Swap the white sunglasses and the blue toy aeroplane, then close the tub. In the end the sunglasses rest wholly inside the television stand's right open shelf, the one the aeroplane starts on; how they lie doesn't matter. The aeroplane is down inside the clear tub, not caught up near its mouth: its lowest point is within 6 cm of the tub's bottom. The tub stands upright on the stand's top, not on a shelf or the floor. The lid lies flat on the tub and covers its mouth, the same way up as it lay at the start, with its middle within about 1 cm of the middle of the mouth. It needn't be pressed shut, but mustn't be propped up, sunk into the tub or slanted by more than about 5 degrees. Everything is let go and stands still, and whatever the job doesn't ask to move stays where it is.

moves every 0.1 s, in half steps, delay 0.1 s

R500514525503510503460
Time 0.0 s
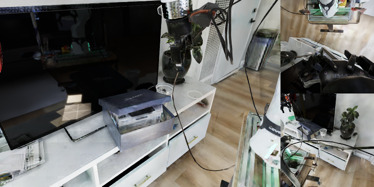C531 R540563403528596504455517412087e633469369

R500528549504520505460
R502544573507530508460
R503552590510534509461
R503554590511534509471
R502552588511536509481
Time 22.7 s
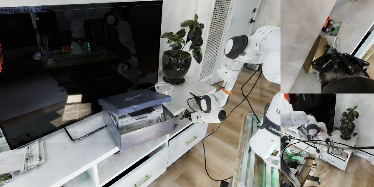C531 R587713529460556572574566489005e626564458

R501512510502502506495
R502510506
R501508502
R500504500
R499504496
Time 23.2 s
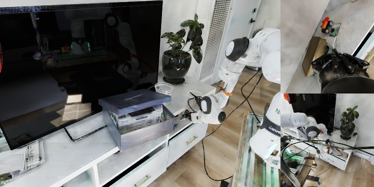C531 R587714530459554574572569489005e628566457

R499504496
R498502494
R498502494
R498502494
R498502494
R498502494
R498502494
R499502496
R499502496
R499502496
hold
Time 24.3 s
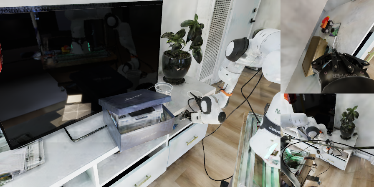C531 R587714530459554573572569489005e628567457

hold
R501498497500500500519
R502496499500500500519
R505490496500500500519
R508482497503500501509
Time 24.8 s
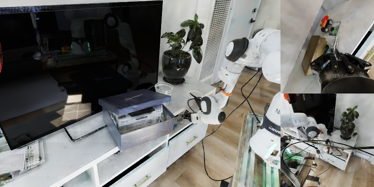C531 R587715529459556572572568489024e628566457

R517466482
R526450466
R516444454510492492500
R507442451515484482500
R489450455522476471500e513444508
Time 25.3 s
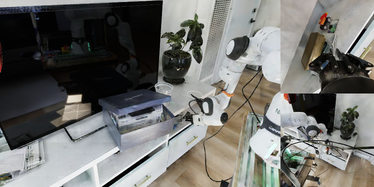C531 R588715522458558570575566490024e628564458

R476460460525470466500e500456506
R468468467528470463500
R463474470528470463500
R461478473528470463500
R464480474530468463500e472480503
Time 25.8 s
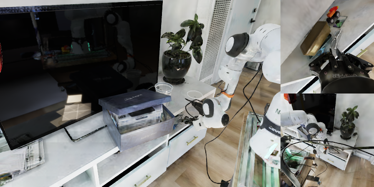C531 R582715512456560567586550512024e625561458

R467480477529468461500e475480502
R470480479529470461500
R471482478529470461500
R471482478528472463500
R479480488524480471500e494486502
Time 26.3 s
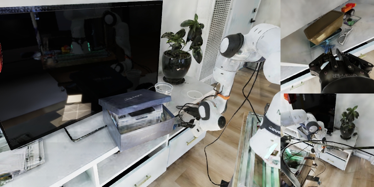C531 R575717505455562564589527536024e619561458

R483478493523482475500e503486501
R489478498522486478500
R492480501520488478500
R489480499519490481500
R488480502516492486500e527494504
